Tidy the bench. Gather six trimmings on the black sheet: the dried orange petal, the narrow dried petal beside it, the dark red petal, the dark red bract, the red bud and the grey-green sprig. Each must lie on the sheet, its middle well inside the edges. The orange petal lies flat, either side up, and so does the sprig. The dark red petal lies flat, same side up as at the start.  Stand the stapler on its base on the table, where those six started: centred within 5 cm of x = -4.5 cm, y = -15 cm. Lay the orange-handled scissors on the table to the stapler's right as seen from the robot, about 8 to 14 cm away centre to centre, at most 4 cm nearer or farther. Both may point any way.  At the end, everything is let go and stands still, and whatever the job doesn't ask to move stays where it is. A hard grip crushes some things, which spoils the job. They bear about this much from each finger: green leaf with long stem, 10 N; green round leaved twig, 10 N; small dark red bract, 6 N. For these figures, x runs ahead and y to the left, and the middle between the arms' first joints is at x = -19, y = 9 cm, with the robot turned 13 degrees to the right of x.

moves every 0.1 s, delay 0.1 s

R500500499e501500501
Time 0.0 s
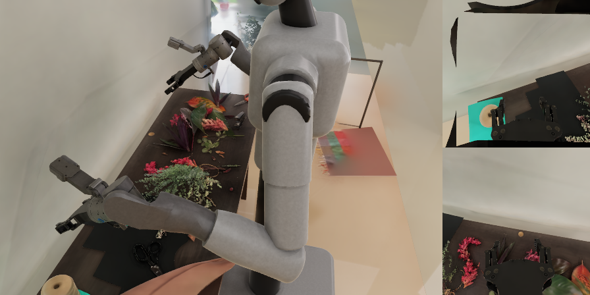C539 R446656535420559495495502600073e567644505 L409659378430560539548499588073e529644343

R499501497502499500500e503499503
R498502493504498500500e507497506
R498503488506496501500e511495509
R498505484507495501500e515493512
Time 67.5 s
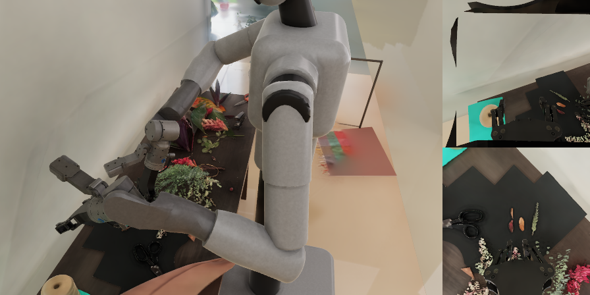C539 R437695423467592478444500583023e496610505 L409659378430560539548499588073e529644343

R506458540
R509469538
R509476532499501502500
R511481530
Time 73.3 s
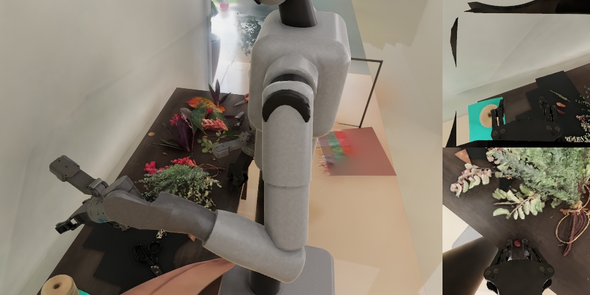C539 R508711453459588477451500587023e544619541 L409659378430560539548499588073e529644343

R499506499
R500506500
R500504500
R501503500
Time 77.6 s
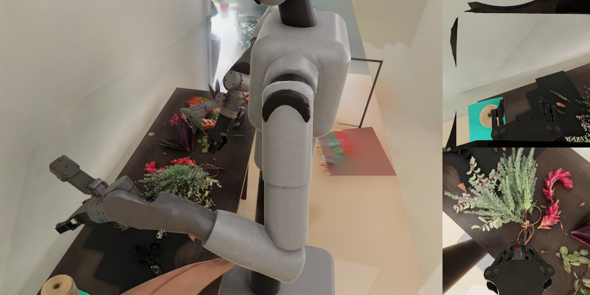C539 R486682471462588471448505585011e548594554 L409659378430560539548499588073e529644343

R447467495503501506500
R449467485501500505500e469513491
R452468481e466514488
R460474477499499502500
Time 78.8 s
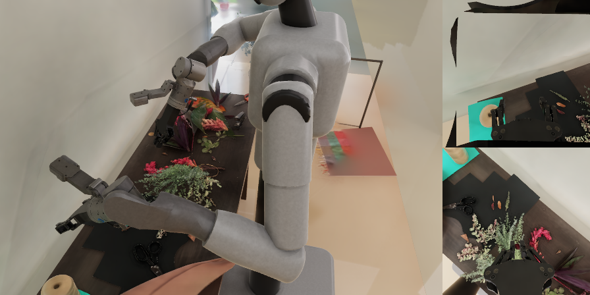C539 R448664452456586473447500585011e517603539 L409659378430560539548499588073e529644343

R485514476
R484518469499499500500
R491513479
R494514479
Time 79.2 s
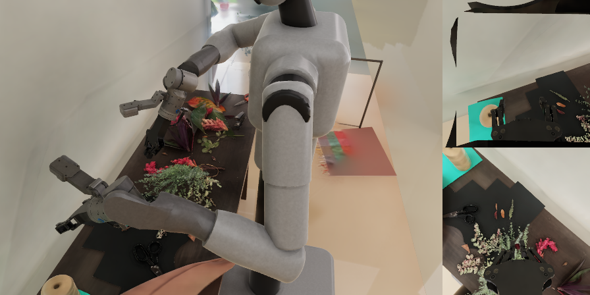C539 R441669442455585472446500584011e509606530 L409659378430560539548499588073e529644343

R490517474e484507477
R489520468499498499500
R493514479
R493514480
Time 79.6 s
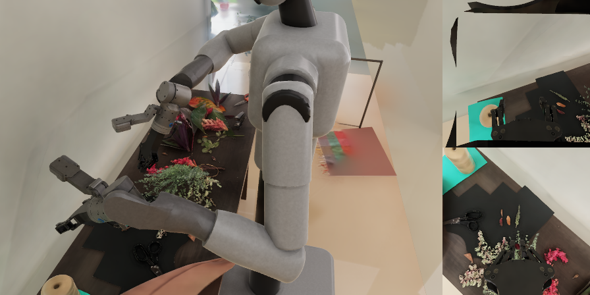C539 R438674434456585471446500584011e504609523 L409659378430560539548499588073e529644343

R492519474
R494523467500499500500
R498516478
R499517479
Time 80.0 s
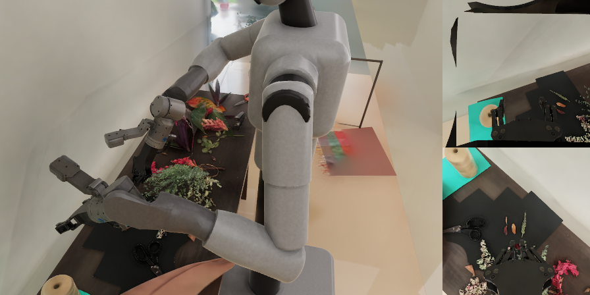C539 R434681424455585471445499583011e500612513 L409659378430560539548499588073e529644343

R496522476
R498526469499499499500
R500519480e500511480
R501521482e502512481
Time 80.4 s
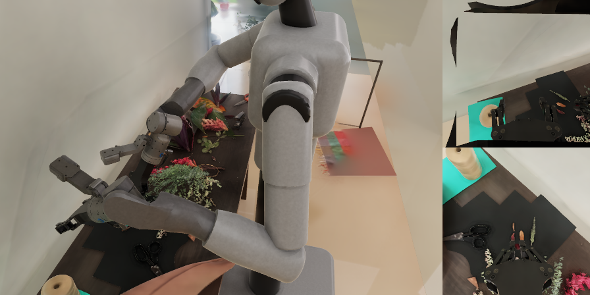C539 R432688415455584471444499583011e498616503 L409659378430560539548499588073e529644343

R500527479499499500500
R501530473
R502522484
R503520488
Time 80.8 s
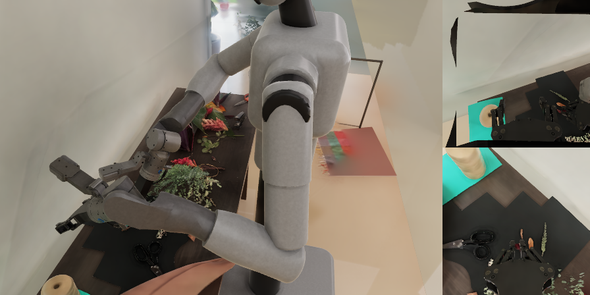C539 R431697408455584470444500583011e498619496 L409659378430560539548499588073e529644343

R501522490
R503523489
R503519491
R503513493
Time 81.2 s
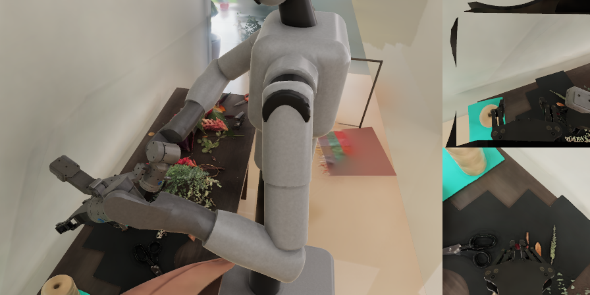C539 R430704405455584470444500583011e499621490 L409659378430560539548499588073e529644343

R503511495
R503510496
R503510497e506507495
R503509497e506507495
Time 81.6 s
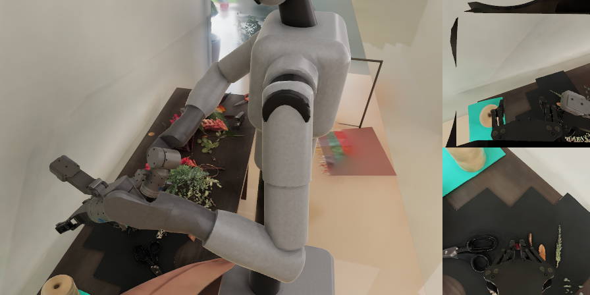C539 R430708404454584470444499583011e500622487 L409659378430560539548499588073e529644343

R504509497
R503508496
R502508496
R503506497
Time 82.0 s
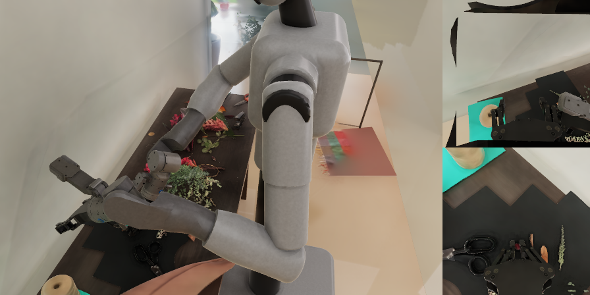C539 R430711403455584470444500583011e501623486 L409659378430560539548499588073e529644343

R503503498
R503502498
R502502498
R502502498
R502501498
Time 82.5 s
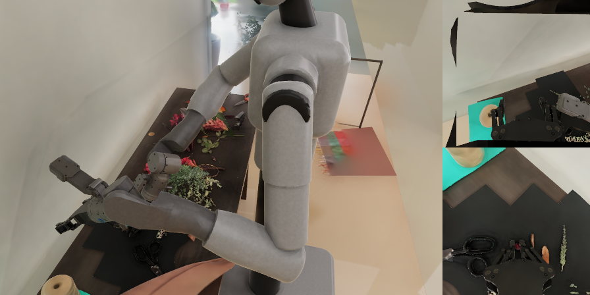C539 R430712403455584470444500583011e501624485 L409659378430560539548499588073e529644343

R502501498
R502500498
hold
hold
hold
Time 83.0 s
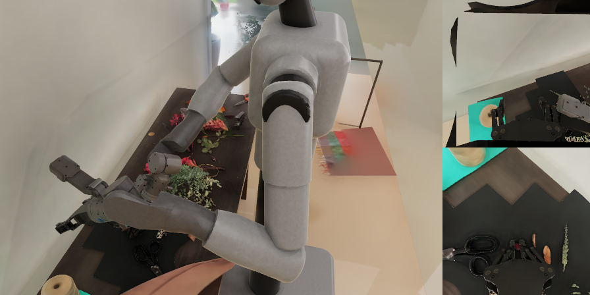C539 R431712402455584469444500583011e501624485 L409659378430560539548499588073e529644343

hold
R500501500
R500503500
R500502501500500500509
R500500501500500500509
R499497500500500501507
R499497502
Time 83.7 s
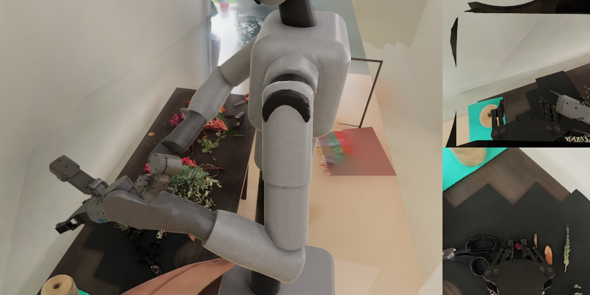C539 R431712402455584469444500583018e501624485 L409659378430560539548499588073e529644343

R499489503
R498481505
R497469509500498500500
R497463514501497500500
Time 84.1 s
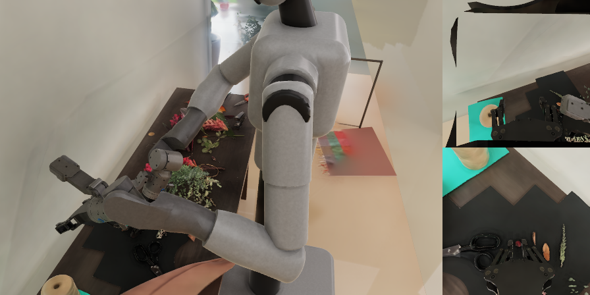C539 R432706403456584469442500582019e500622490 L409659378430560539548499588073e529644343

R496457525503491500500e493484534
R498455531505486500500e491476539
R497456540505485500500
R498458542505484500500
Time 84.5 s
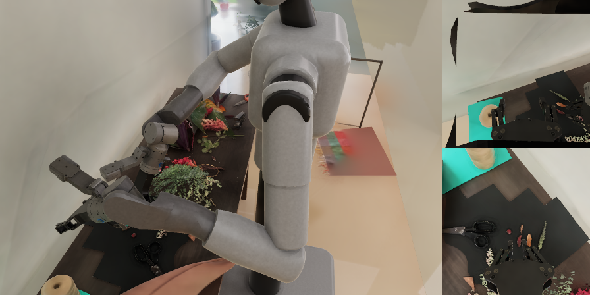C539 R433691412462586467431498573019e498615502 L409659378430560539548499588073e529644343

R500464548507484500500
R501467550507484501500
R502477547506487501500
R503485543505489500500
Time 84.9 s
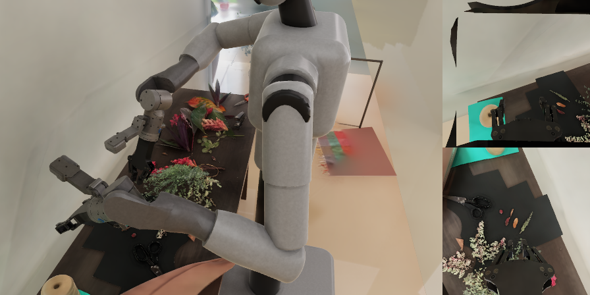C539 R435677432472590466415493552019e496598518 L409659378430560539548499588073e529644343

R505490538504490500500
R501493525503495501500
R503497525503494500500e504478511
R508500530503490499500e506476514
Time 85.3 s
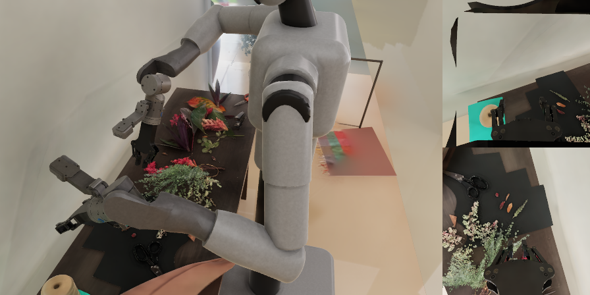C539 R438675441476591466410492543019e498589526 L409659378430560539548499588073e529644343

R507500541505490500500
R504499525503495500500
R506501523503495500500
R511503528503491500500
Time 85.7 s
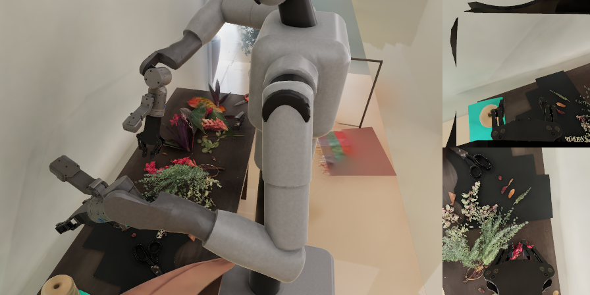C539 R441676453481593468405491530019e501581531 L409659378430560539548499588073e529644343

R514505537504490499500
R507502524503494500500
R509503522503494500500
R515505526503491499500
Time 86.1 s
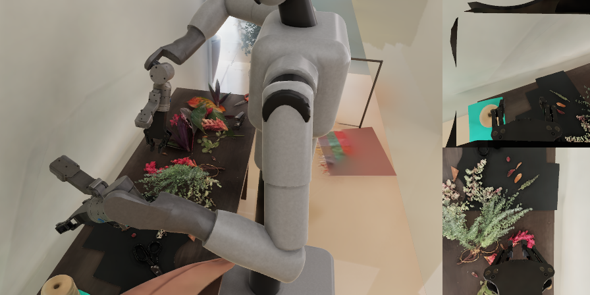C539 R446678463485594470402490517019e504577535 L409659378430560539548499588073e529644343

R518507534504490499500
R510504521503495500500
R512505519503495499500
R518507523503491499500
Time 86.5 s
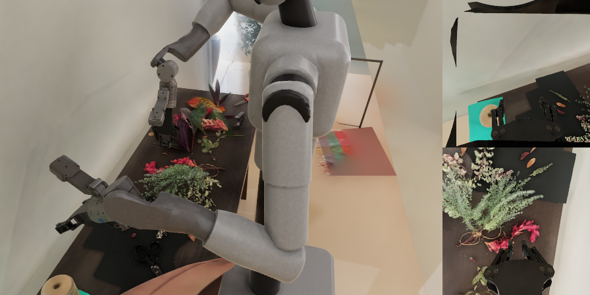C539 R452681472489595472401491507019e508574538 L409659378430560539548499588073e529644343

R522510530504490499500
R513505519503494500500
R515506516502494500500e511502508
R521509519503491499500e514503510
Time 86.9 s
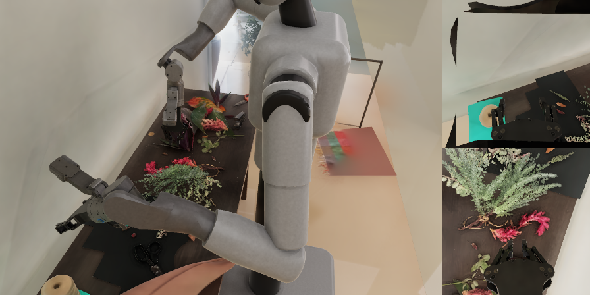C539 R459684481493597476401491493019e512573541 L409659378430560539548499588073e529644343

R528513523504490498500
R518508514502494499500
R518508512502495499500
R523511515503491500500
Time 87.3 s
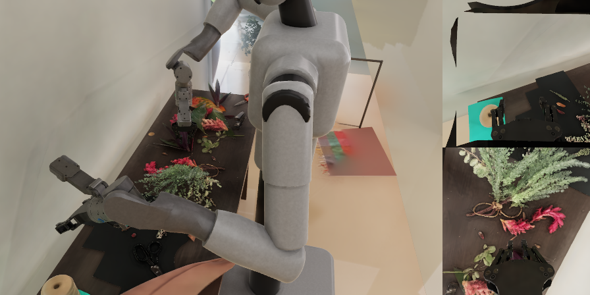C539 R467688487497598479402493482019e516574544 L409659378430560539548499588073e529644343

R529514518504490499500e516508510
R517508511502495499500e514511509
R519511506501495498500
R524516509503491499500
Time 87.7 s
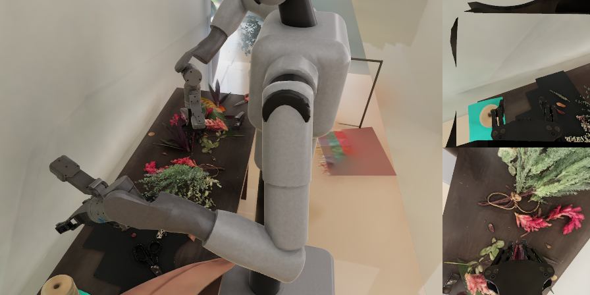C539 R476693493500599483404495471019e520576547 L409659378430560539548499588073e529644343

R530520512504490499500
R519512507502494499500e512512506
R515512504501495499500e511515505
R514515503501495499500
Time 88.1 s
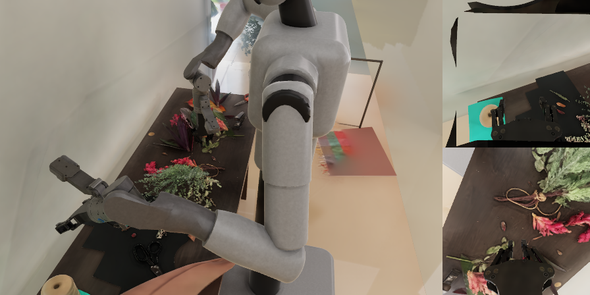C539 R484699496503599488409497459019e522579548 L409659378430560539548499588073e529644343

R515516503502495499500
R511513503502495499500
R508509503501497499500e505510502
R504508502e507512502
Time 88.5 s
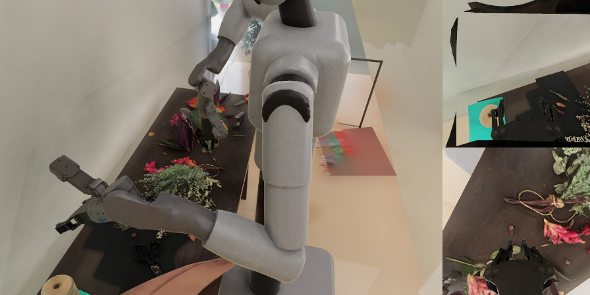C539 R489704497505599490412499452019e523582548 L409659378430560539548499588073e529644343

R503508502500500500500
R502507502
R501507501
R502507501
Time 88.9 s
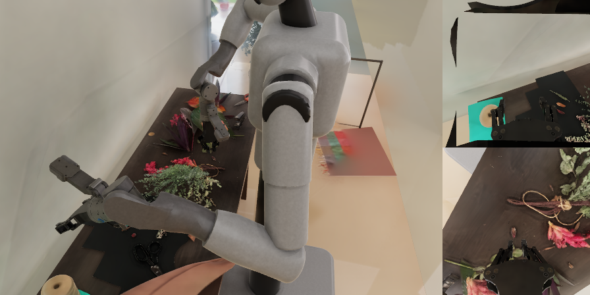C539 R490707497505599490412499452019e524585548 L409659378430560539548499588073e529644343

R502507502
R501507502501499500500
R500504501e503507500
Re504505501
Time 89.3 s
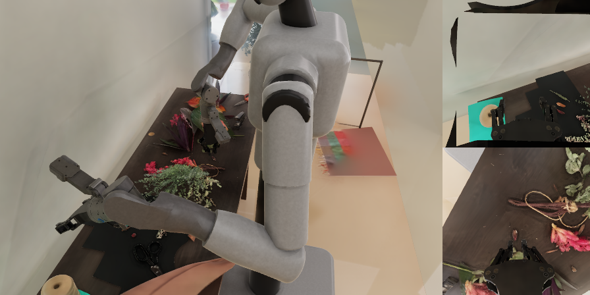C539 R491709497505599491413500451019e524586548 L409659378430560539548499588073e529644343

hold
hold
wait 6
R502502499
R503504498
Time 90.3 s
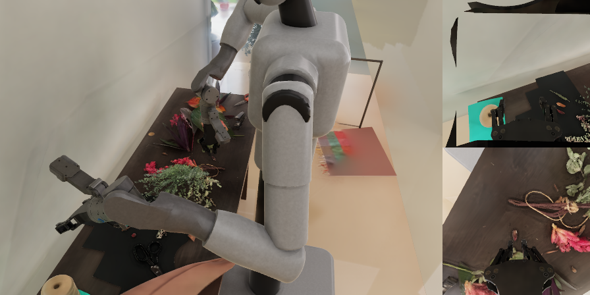C539 R491710497505599491413500451019e524588548 L409659378430560539548499588073e529644343

R503505498
R502506498
R502506498
R502506498
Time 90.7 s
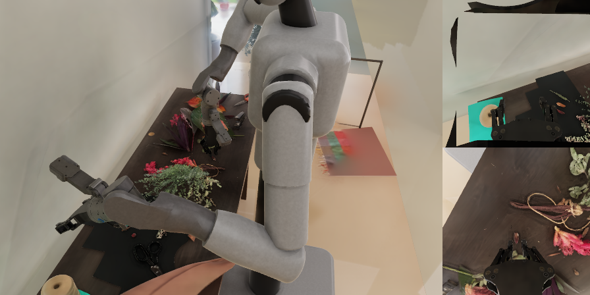C539 R492711497505599491413500451019e524589548 L409659378430560539548499588073e529644343

R502506498
R501507498
R501507499
R500505499
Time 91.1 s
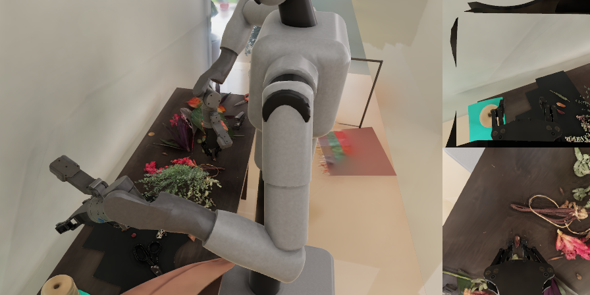C539 R493714497505599491413500451019e523590547 L409659378430560539548499588073e529644343

R500503499
R500502499
R500502499
R500502499
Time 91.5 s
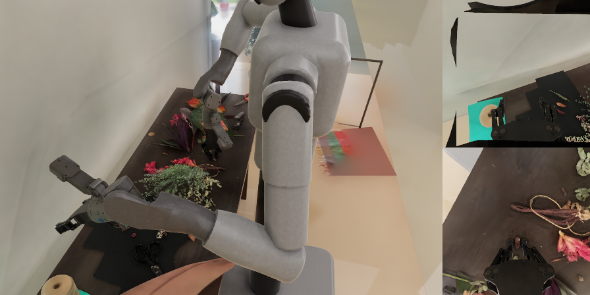C539 R493715497505599491413500451019e523590547 L409659378430560539548499588073e529644343

R500502499
R500500500
hold
R500499500
hold
R500500500500500500490
R500500500500500500489
R500501500500500500493
R499501500
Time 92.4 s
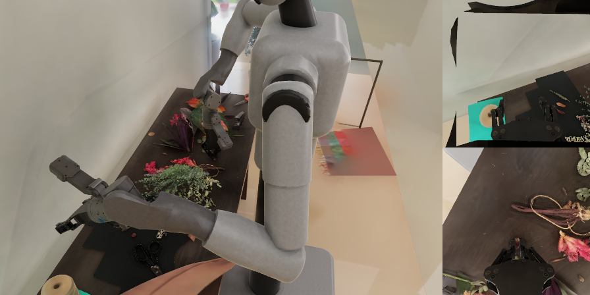C539 R493715497505599491413500452008e523590547 L409659378430560539548499588073e529644343

hold
hold
R500497498
R500494499
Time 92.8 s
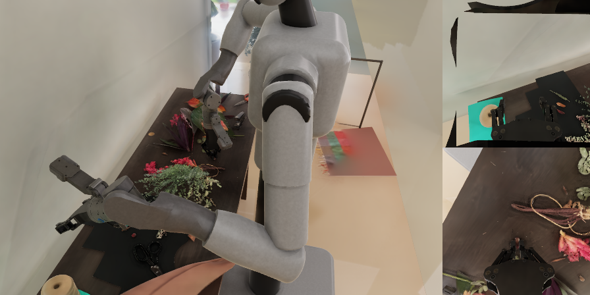C539 R493715497505599491413500451008e524590547 L409659378430560539548499588073e529644343

R500484500
R500477501
R498483501
R498494501
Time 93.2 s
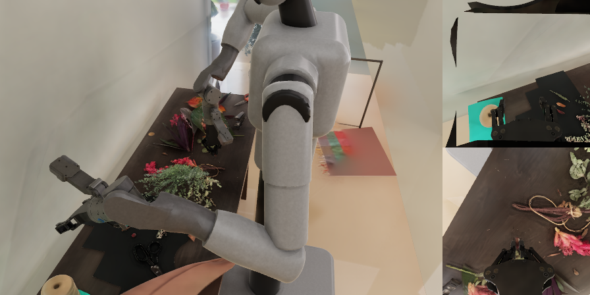C539 R493708496505599491413500451008e525587549 L409659378430560539548499588073e529644343

hold
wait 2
R490487498499503500500
R481474496499507500500
R466465492498511502500
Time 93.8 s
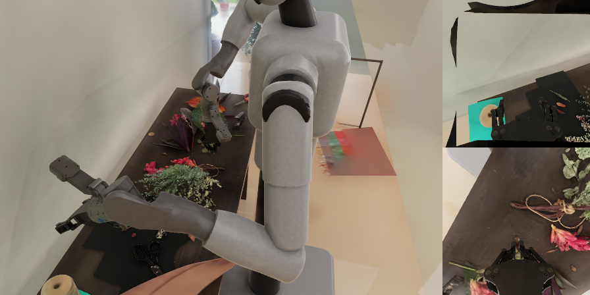C539 R490703496506599490410500456008e525585549 L409659378430560539548499588073e529644343

R460463489497514502500
R455464486497516503500
R453466483497517503500
R454468477496516502500
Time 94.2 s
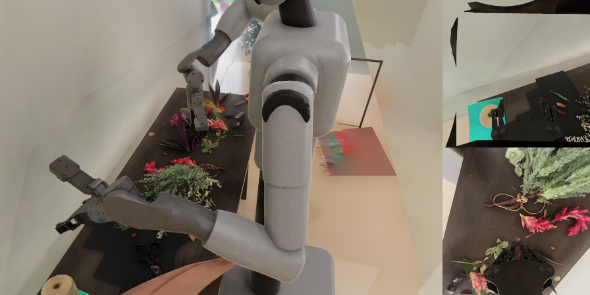C539 R476691491501599485403498475008e523582548 L409659378430560539548499588073e529644343

R455468474496516502500
R459468470497516502500
R461469467497516502500
R464469462496515502500
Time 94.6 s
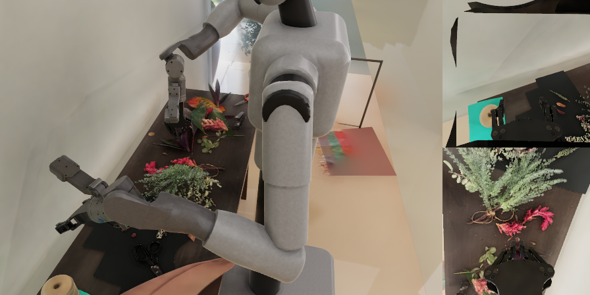C539 R458677478495598480400495503008e515582543 L409659378430560539548499588073e529644343

R467470460496515502500
R475479462497513501500e480512482
R481487465497511501500
R485492465497511501500
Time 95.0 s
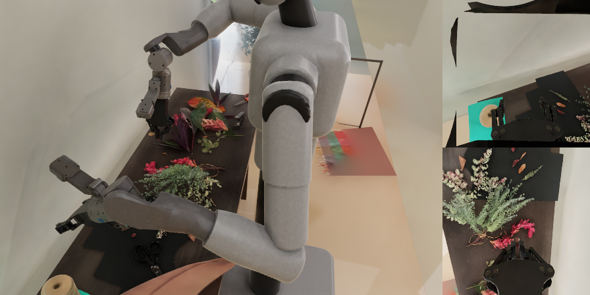C539 R447667464489597477403494523008e507585537 L409659378430560539548499588073e529644343

R491496478498506500500
R494505477498506500500
R491512473498510500500
R493515464497510500500e488525476
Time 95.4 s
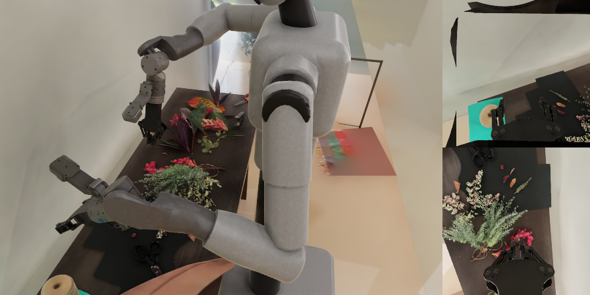C539 R443668454485596477406493535008e503591531 L409659378430560539548499588073e529644343

R496510476498506500500e492512485
R497512478498506500500
R494517474498509500500
R498521465497510499500
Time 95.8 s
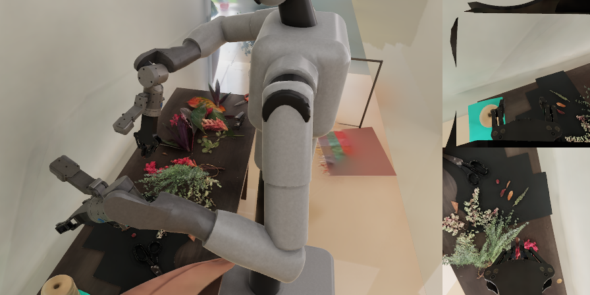C539 R440673443481595476411494546008e500599523 L409659378430560539548499588073e529644343

R498513478499506500500
R499514481499506500500
R497519475498509500500e497518479
R499522468497510500500
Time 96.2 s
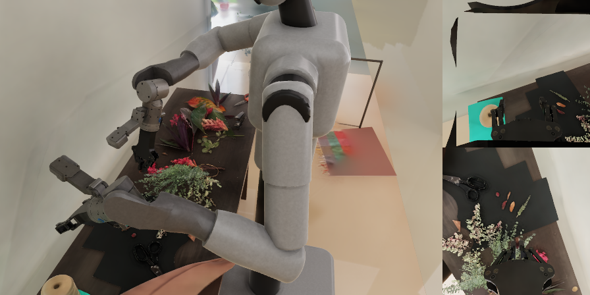C539 R438679434478594476417495556008e498606515 L409659378430560539548499588073e529644343

R500514479498507500500
R503517479498507499500
R500521475498509500500e499514477
R504526468497510499500e498513473
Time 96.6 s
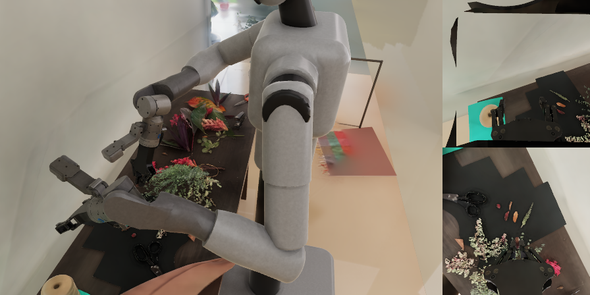C539 R438686424474593475425497566008e499614507 L409659378430560539548499588073e529644343

R500517483500506500500
R502520483499506500500
R500526480498510500500
R505531474497511499500e502510475
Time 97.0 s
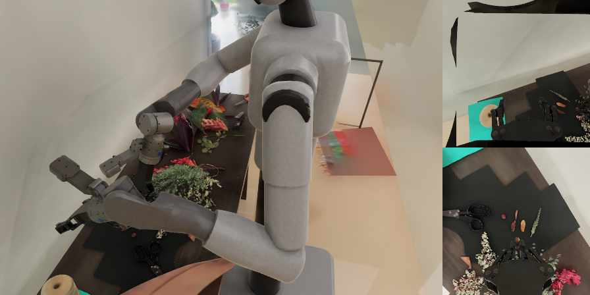C539 R437694416470593477434497575008e499618499 L409659378430560539548499588073e529644343

R504520483498506499500e497500486
R501518493500504501500
R498519493499505501500
R504522491500504499500
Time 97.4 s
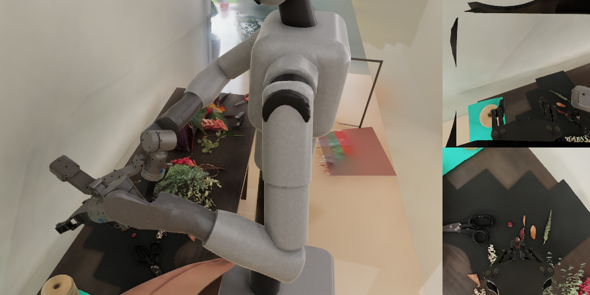C539 R437702411468592477441499581008e499621492 L409659378430560539548499588073e529644343

R503518492500503499500
R502513494499503500500
R502511496
R502510498
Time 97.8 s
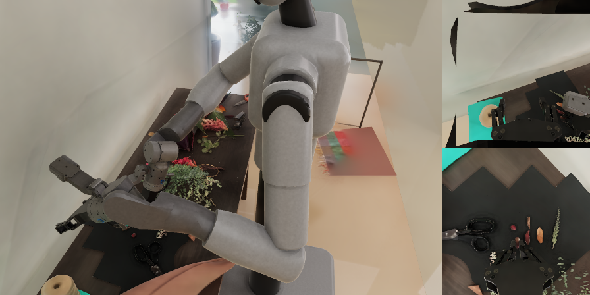C539 R437707409467592478444500583008e501623488 L409659378430560539548499588073e529644343

R502509498
R502508498
R502508497
R502508498
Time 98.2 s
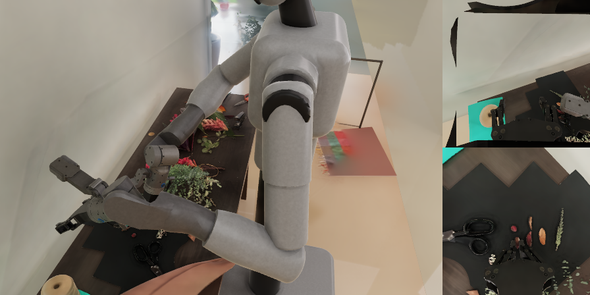C539 R438710408467592478444500583008e501624487 L409659378430560539548499588073e529644343

R502508498
R501505498
R501502498
R501501499
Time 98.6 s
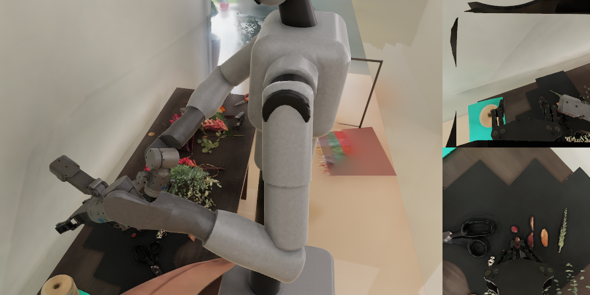C539 R438712408467592478444500583008e501624486 L409659378430560539548499588073e529644343

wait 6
R500501500
R500502500
R500501500500500500509
R500499500500500500509
R500497500500500500507
